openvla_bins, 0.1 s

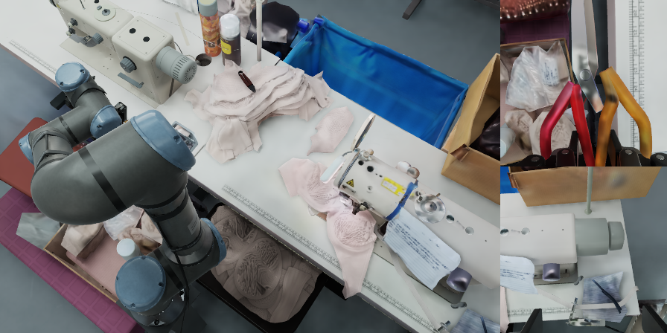R 511 280 726, 31 3 95, 79 55 -28, 88. L -402 -101 1294, 6 36 93, 62 -74 25, 30. Camera 1208, 0 -43 -90

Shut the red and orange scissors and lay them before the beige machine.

128 128 128 128 128 128 255 125 124 130 128 128 128 1
